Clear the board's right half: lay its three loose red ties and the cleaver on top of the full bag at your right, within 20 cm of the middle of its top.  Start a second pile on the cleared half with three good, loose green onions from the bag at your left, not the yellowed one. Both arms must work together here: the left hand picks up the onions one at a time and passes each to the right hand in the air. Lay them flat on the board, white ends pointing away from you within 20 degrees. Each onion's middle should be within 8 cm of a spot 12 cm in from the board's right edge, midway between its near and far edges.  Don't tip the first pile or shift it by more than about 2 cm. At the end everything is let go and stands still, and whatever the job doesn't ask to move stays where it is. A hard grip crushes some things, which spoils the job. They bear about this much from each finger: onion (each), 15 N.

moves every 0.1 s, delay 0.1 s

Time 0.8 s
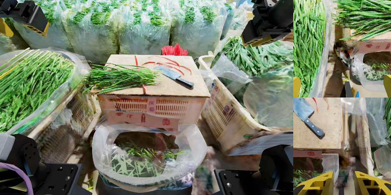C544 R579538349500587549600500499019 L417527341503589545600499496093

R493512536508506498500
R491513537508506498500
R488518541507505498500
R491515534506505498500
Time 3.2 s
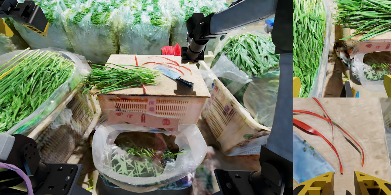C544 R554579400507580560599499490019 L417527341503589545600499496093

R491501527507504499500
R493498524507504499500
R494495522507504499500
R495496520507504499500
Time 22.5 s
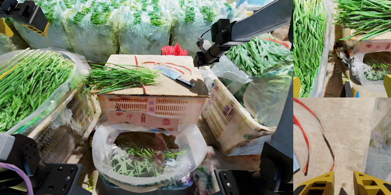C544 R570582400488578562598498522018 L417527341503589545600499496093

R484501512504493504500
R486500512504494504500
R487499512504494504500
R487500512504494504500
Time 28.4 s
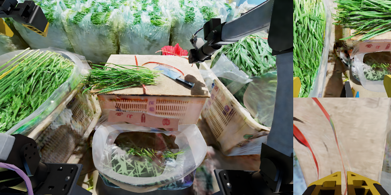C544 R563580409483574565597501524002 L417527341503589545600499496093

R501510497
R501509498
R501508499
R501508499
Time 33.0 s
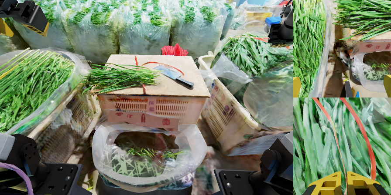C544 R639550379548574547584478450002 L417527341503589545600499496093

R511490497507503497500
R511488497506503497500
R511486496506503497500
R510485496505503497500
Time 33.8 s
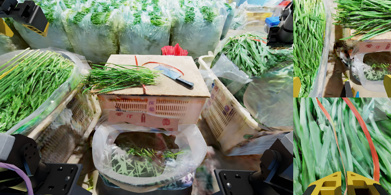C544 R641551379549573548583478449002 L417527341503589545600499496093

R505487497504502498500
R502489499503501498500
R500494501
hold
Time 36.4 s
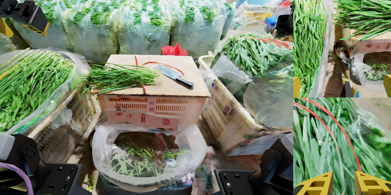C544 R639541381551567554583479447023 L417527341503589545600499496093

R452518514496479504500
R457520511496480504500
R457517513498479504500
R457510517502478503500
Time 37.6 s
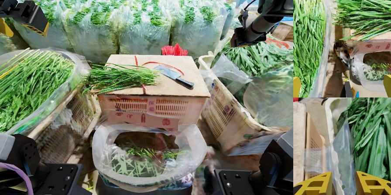C544 R603554394513572568599487495023 L417527341503589545600499496093

R465524516500482503500
R462527517499480503500
R465525516500481503500
R459526517500478504500
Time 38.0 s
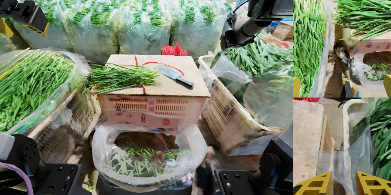C544 R594559398502573568599490508023 L417527341503589545600499496093

R456523518501476504500
R461518516501479503500
R458517518502478504500
R456512521504476504500
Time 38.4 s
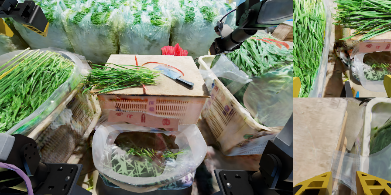C544 R584567401488575565597494525023 L417527341503589545600499496093

R460508520505478504500
R457511520504477504500
R455514519503477504500
R457513518503478504500
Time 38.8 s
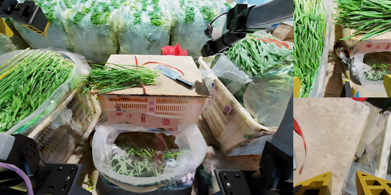C544 R574570407475573564591496541023 L417527341503589545600499496093

R454517515502477505500
R453518514501476505500
R456518513501478505500
R457519509499479505500
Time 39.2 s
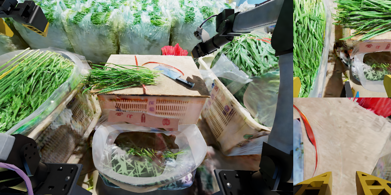C544 R563574413462569561583496556023 L417527341503589545600499496093

R461520503498480504500
R465519502497482504500
R469518499497484504500
R474517497496486504500
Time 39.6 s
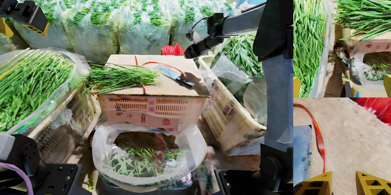C544 R555577417453568556575497566023 L417527341503589545600499496093

R477516495496488503500
R479515494496489503500
R480515494496489503500
R480515495496489503500
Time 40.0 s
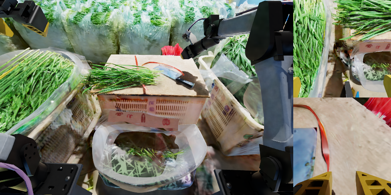C544 R552578418449567554571497571023 L417527341503589545600499496093

R480516495496490503500
R480517494495490503500
R482516492495491503500
R485514492496492503500
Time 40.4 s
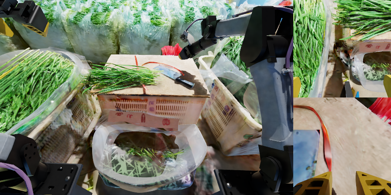C544 R549579420447567552568498574023 L417527341503589545600499496093

R488514490496493503500
R489513491496494503500
R489513491496494503500
R489513491496494503500
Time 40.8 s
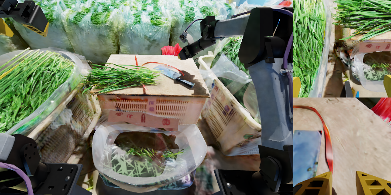C544 R548579419445567551567498574023 L417527341503589545600499496093

R491513492496495502500
R493512493496496501500
R496507496497498501500
hold
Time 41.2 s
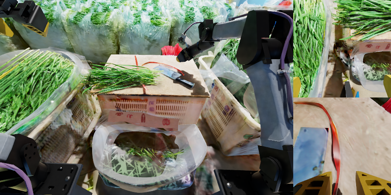C544 R546583417442568545563503577023 L417527341503589545600499496093

R501496501
R501494503
R501495503
R501495502
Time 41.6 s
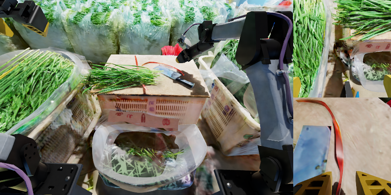C544 R546583417441567545563503578023 L417527341503589545600499496093

R501498501
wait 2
R496508503500501499500
R489517506499501498500
R485526508499502497500
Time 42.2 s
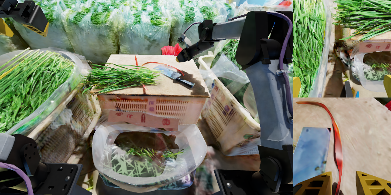C544 R545583417441567545563503578023 L417527341503589545600499496093

R482533510498503496500
R488532509499504497500
R495524511501504497500
R502518511503505498500
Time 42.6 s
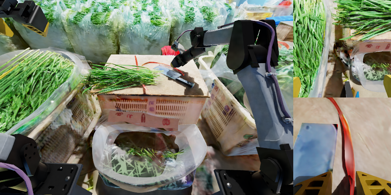C544 R538593417441570541561506579023 L417527341503589545600499496093

R505518511504505498500
R504516510503504498500
R504516506501504498500
R504515504500503498500
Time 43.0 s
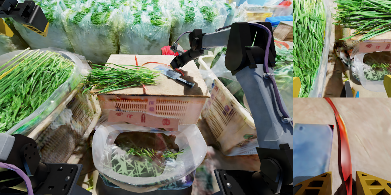C544 R539594419442569543562504578023 L417527341503589545600499496093

R504512504501503498500
R504511505501503498500
R504511504501503498500
R504511502500503498495
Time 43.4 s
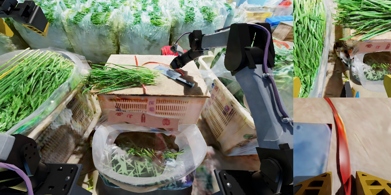C544 R539595420443569544563502578023 L417527341503589545600499496093

R503509501499502499495
R502505501500501499492
R501505499499501499492
R500505499499500500493
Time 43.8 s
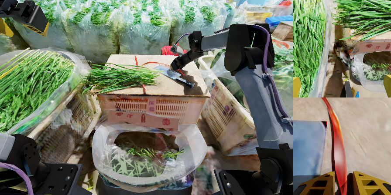C544 R540596421445569546564501576013 L417527341503589545600499496093

R500504497498500500495
R499505497498500500495
R499504497498500500495
R499504496498500500495
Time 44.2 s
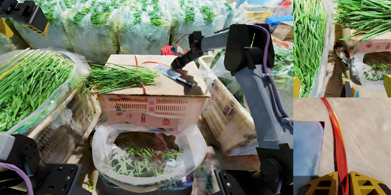C544 R540596421445569547565500576009 L417527341503589545600499496093

R499504496498499500506
R499504496
R499495496
R499486496
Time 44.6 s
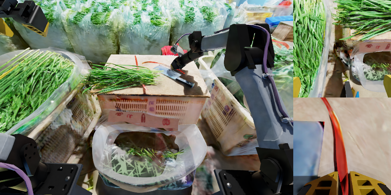C544 R540596421445569547565500576009 L417527341503589545600499496093

R499473496
R499459497
R499451499
R499446502
R499457501
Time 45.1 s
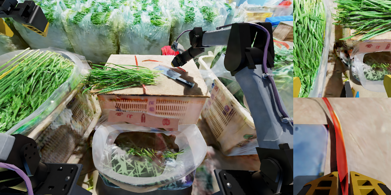C544 R540590420445571544565503576009 L417527341503589545600499496093

R499469500
R499475500
R499473503504500501500
R498472504505500501500
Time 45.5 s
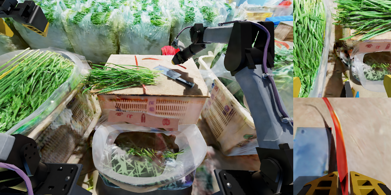C544 R540589419445573542565505576009 L417527341503589545600499496093

R498472505506500501500
R499473505506499501500
R499474505505499501500
R499476504505499501500
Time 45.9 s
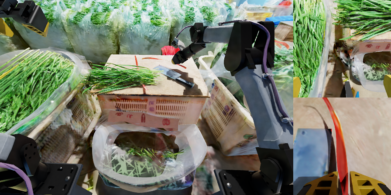C544 R540586420445572543565504576009 L417527341503589545600499496093

R499484501503499501500
R500493498
R500493498
R499493498
R499494498
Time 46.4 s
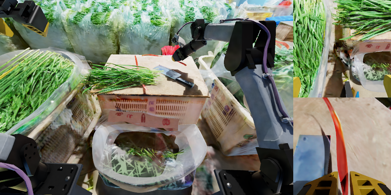C544 R540583421445570545565502576009 L417527341503589545600499496093

R500497498
hold
R500505499
R501506500
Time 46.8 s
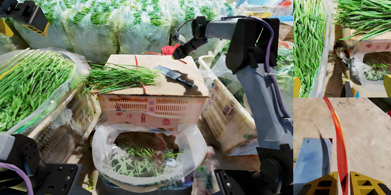C544 R540581420444570545564502576009 L417527341503589545600499496093

R501505500
R501505500
R501505500
R501505500
R501504500
R501504501
R501503501
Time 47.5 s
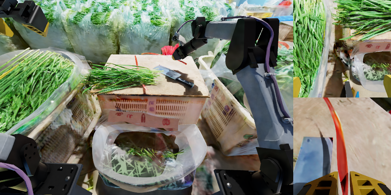C544 R540581420444570545564502577009 L417527341503589545600499496093

R500503501
R510498498500504499500
R520494495500507498500
R532485493501510498500
R543467500507514497500
R550456506510516496500
